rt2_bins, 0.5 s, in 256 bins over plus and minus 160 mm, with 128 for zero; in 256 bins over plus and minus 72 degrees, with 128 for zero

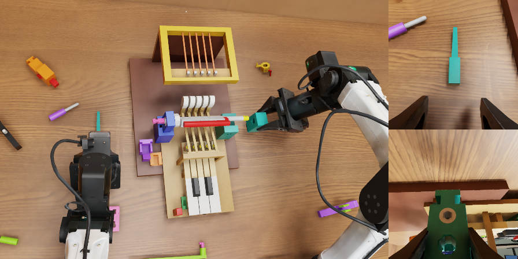R 381 -158 100, -8 58 -81, -100 -7 4, 34. L 313 236 48, 70 1 -71, 1 -100 0, 49. Camera 140 206 860, 27 -23 -93, -6 -97 23

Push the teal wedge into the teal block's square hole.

0 128 128 128 128 128 128 255 128 128 128 128 128 128 123
